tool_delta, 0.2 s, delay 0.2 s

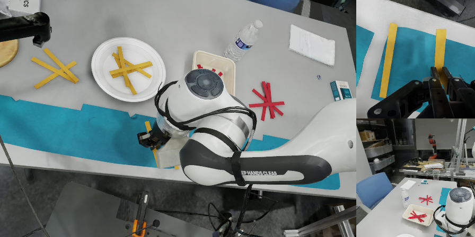R 199 804 265, -1 100 -4, -96 -2 -27, 11. Camera 865, 29 88 38, 95 -31 0

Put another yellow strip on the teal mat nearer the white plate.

R528459506502495524489
